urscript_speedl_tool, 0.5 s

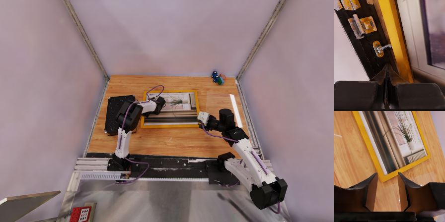R 189 786 396, -68 49 54, 36 -41 84, 42. L -232 929 547, -70 56 44, 47 83 -30, 0. Camera 959, -2 86 51, 100 2 0

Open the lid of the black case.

speedl(in_tool([0.000, 0.000, 0.000, 0.00, 0.00, 0.00]), a=5) # right
rq_move(136) # right
speedl(in_tool([0.002, 0.000, 0.001, 0.00, 0.00, 0.00]), a=5) # left
rq_move(255) # left
